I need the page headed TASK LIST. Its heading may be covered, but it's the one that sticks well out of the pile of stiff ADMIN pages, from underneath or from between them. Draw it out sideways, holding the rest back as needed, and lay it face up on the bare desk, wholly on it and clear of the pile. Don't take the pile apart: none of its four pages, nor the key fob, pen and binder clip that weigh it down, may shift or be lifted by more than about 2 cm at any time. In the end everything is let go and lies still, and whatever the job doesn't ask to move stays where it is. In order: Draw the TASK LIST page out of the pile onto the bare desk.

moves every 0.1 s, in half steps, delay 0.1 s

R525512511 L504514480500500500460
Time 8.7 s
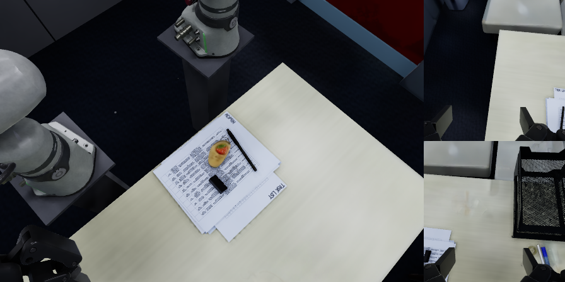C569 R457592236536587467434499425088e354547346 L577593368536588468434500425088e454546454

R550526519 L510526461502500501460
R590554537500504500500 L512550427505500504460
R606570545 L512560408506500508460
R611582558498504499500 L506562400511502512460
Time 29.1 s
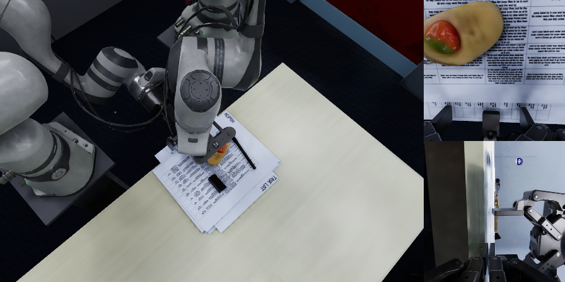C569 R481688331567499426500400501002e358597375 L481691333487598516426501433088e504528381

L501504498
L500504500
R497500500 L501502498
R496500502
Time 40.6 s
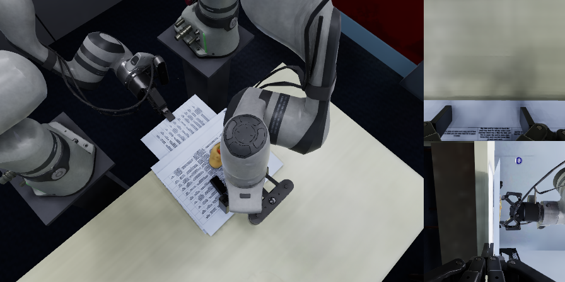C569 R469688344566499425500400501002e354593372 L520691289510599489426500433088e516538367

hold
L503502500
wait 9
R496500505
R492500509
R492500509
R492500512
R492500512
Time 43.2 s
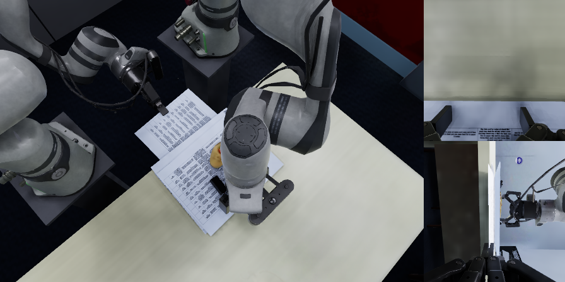C569 R461689352566500425500400500002e353592371 L520691289510599489426500433088e516538367

R454498548
R453498549
R451498548
R451498548
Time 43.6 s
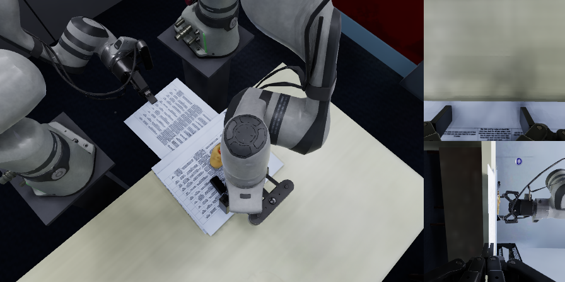C569 R453689360566500425500400500002e351591370 L520691289510599489426500433088e516538367

R453498546
R454498548
R454498548
R454500548
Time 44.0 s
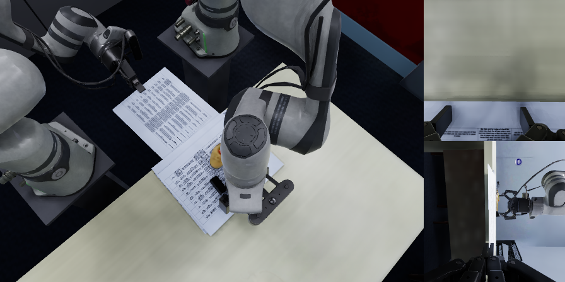C569 R442689371566500425500400500002e350592369 L520691289510599489426500433088e516538367

R456500546
R466500537 L499502502
R473498529 L499502502
R483498520 L499502502
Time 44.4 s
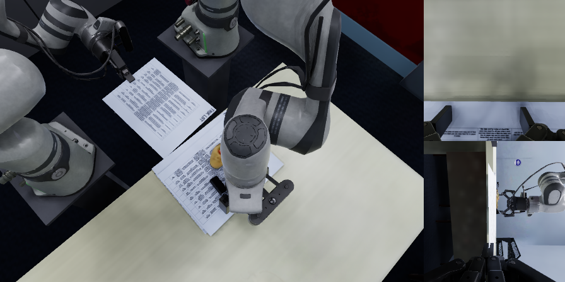C569 R434689379566500425500400500002e349595369 L520691289510599489426500433088e516538367

R488500514 L499502502
R496500505 L499502502
L500502503
L499502502
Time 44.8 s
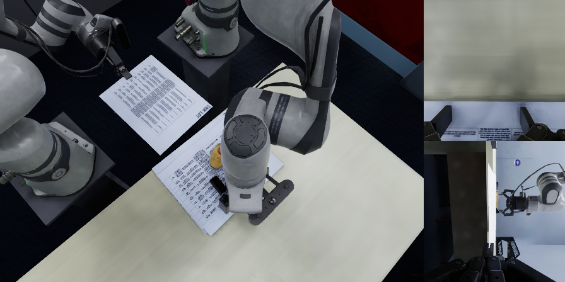C569 R432689381566500425500400500002e349595369 L520691289510599489426500433088e516537368

L499502502
L499502502
L499502502
L499502502
L499502502
L499502502
R505476497 L500470503
R509452492 L502438504
R541424464 L511390515
R569416438 L517370523
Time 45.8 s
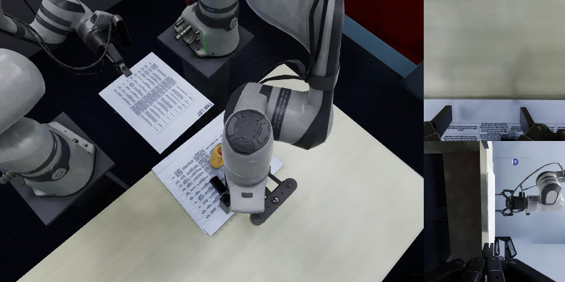C569 R435680379565499424499400501002e348590367 L521681288510599488426499433088e514533376

R598432415 L525370532
R602450416 L531378537501500498500
R604464420 L539386546498498496500
R605468419 L545388552495498496500
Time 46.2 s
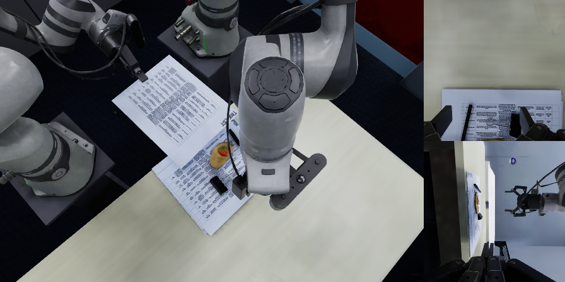C569 R456668362565499424499400501002e348581365 L529655294512598487427500432088e506523397

R608476419503500503498 L553396558494498495500
R610480420 L560402562494498492500
R614486424503500505498 L564410567492498491500
R616490425503498505498 L565414571492498491500
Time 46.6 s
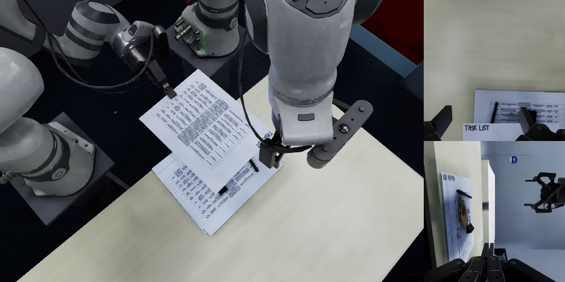C569 R478663346564501424501400499002e352581368 L541634305518597482428500430088e495520418

R615494427505498504498 L572422576492496491500
R617494426505498504498 L572428579492496491500
R619500431505500507498 L574434583492496491500
R621502432506500508498 L577438586492496491500
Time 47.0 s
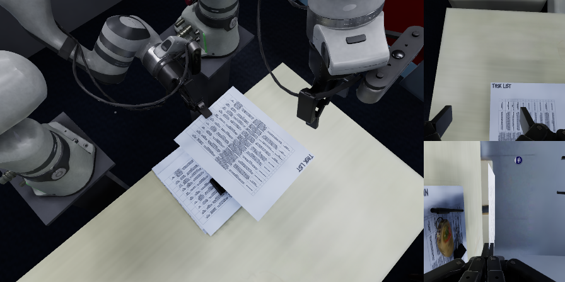C569 R499662332565505424503400496002e362586375 L555619318524594477430500428088e487522433

R621506435508500509498 L578446590492496491500
R622508436506500508498 L577452592491498489500
R624510440506500508498 L575460597492498491500
R626514444506500508498 L573464599492498491500
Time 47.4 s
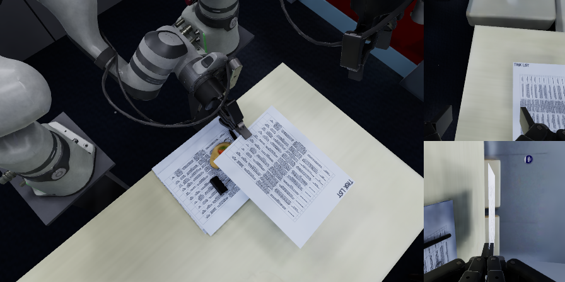C569 R527662317563513424509401491002e387595384 L574607339533590471433500426088e478529447

R626520447508500509498 L563478590495498493500
R625524449508500509498 L551486580
R612530461508500506498 L532496558
R594532470506500505498 L522496545500502500500
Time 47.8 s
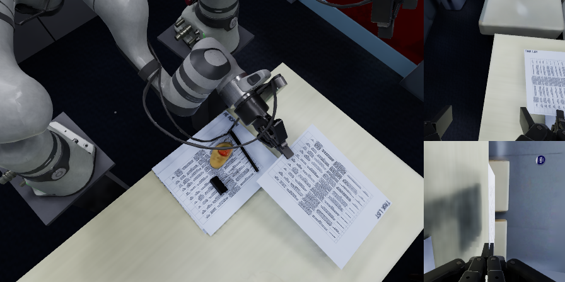C569 R553667306562521424515402485002e412600385 L586603355536588469434500425088e473533452

R567532486503500505498e578502479 L508498522
R550532490e561500481 L498500509
R531524495 L494502500
R518520497 L494502500
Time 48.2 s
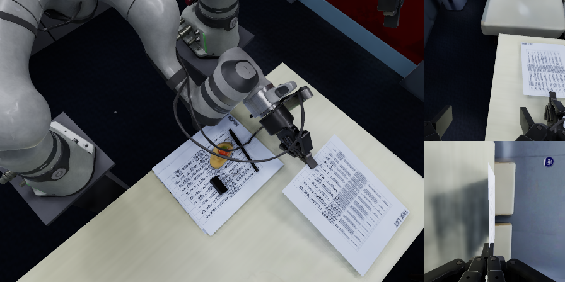C569 R564672304562523425517403484002e426602382 L588603357536588468433500425088e473534453

R503512500 L496500502
R497506500 L496500502
R497502497 L496500502
hold
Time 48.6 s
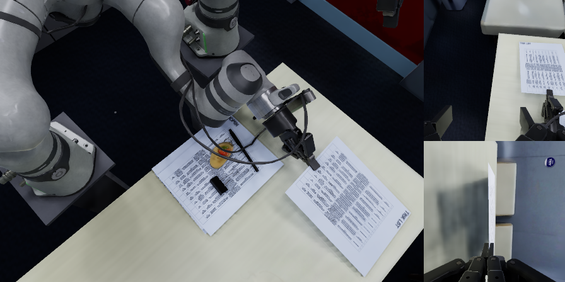C569 R565673304562523425517403484002e429603381 L587603357536588469433500425088e473534453

hold
hold
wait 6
R502504504504498501529
R502508507506498502529
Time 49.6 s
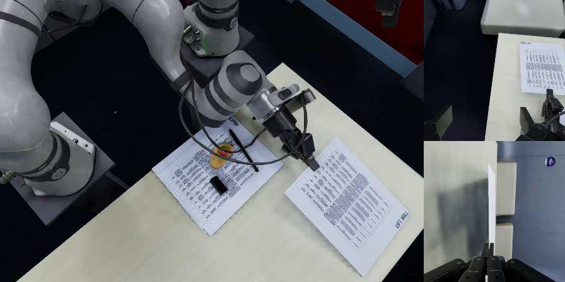C569 R565674304562524425517403483006e429601381 L587603357536588469433500425088e472534453

R499516504509500508525
R499522502511500512516
R502528501517500514507
R501530498518500516500
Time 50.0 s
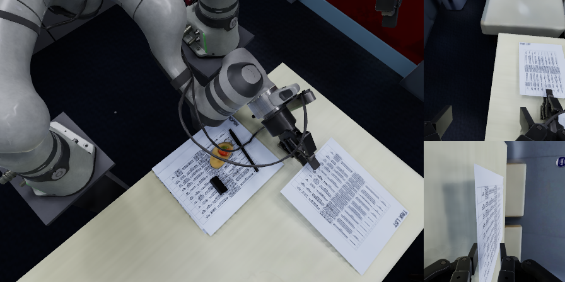C569 R565678305560534428524406475031e432596379 L587603357536588469433500425088e472534453

R495530503517500514500
R491524511515500513500
R478514523508500506500
R470506529
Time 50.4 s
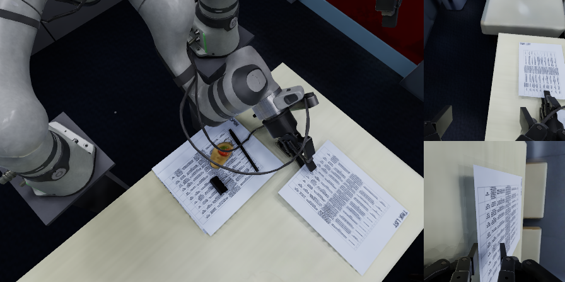C569 R563683307557547432532412465031e435588377 L587603357536588469433500425088e472534453

R466496531
R465492528
R478472508
R486454488
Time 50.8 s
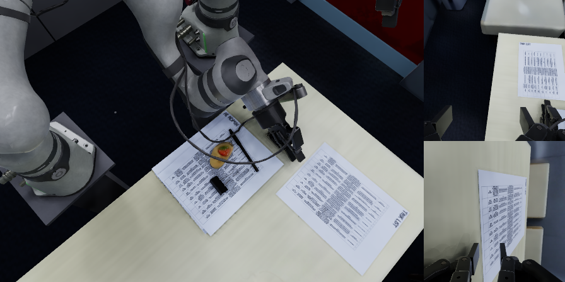C569 R556681313557546432531411466031e430584378 L587603357536588469433500425088e472534453

R491446482
R490448487
R492464494
R495478496
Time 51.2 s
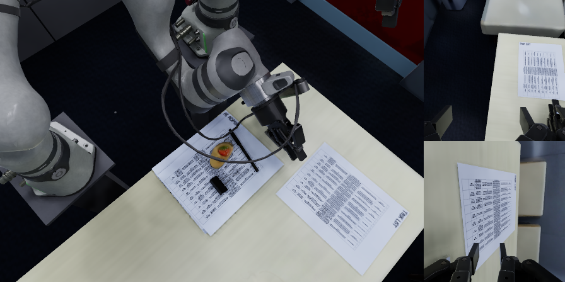C569 R554671310557546432531411465031e427578378 L587603357536588469433500425088e472534453

R500494497
R503496497
hold
hold
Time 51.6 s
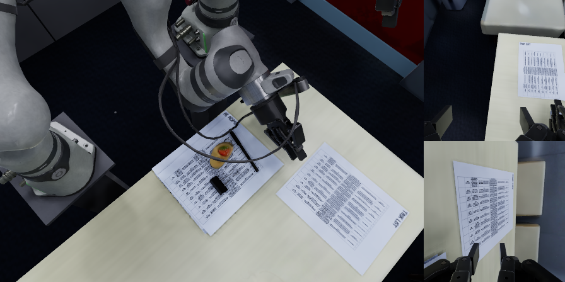C569 R554671310557546432531411465031e426577378 L587603357536588469433500425088e472534453

hold
hold
hold
hold
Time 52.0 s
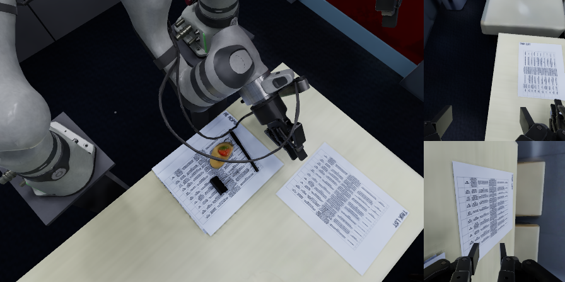C569 R554670310557546432531411466031e426577378 L587603357536588469433500425088e472534453

hold
hold
hold
hold
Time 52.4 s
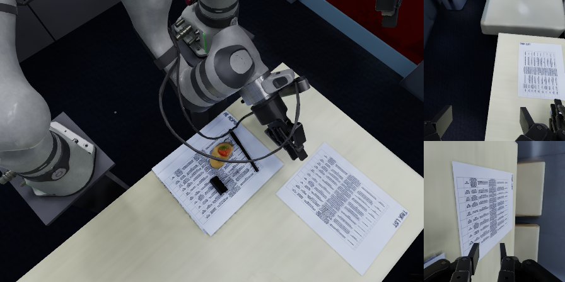C569 R554670310557546432531411466031e426577378 L587603357536588469433500425088e472534453

hold
hold
hold
hold
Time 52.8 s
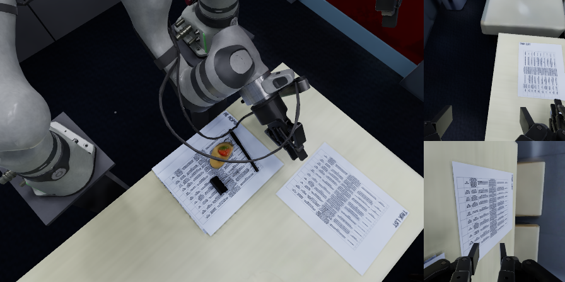C569 R554670310557546432531411466031e426577378 L587603357536588469433500425088e472534453

done
